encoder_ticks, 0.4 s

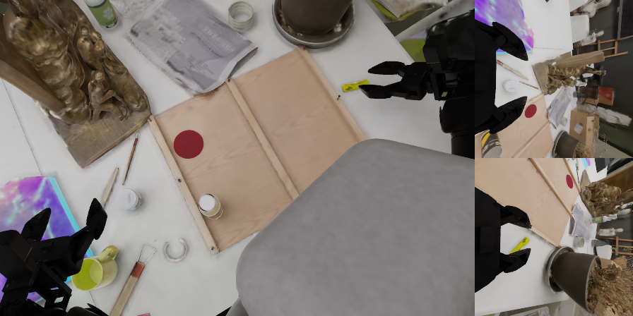R joints 12 -20 -37 -100 13 25 72, 385 -468 106, 65 37 -67, 50 -87 0, 55. L joints 19 9 29 -153 -14 74 -56, 378 336 251, 79 -22 -58, -26 -97 2, 92. Camera 155 62 898, 23 -11 -97, -45 -89 0
2185,1821,1624,907,2191,2329,2871,55,2261,2149,2377,302,1887,2894,1411,92

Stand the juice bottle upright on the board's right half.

2188,1821,1623,908,2190,2325,2873,30,2261,2149,2377,302,1887,2894,1411,92
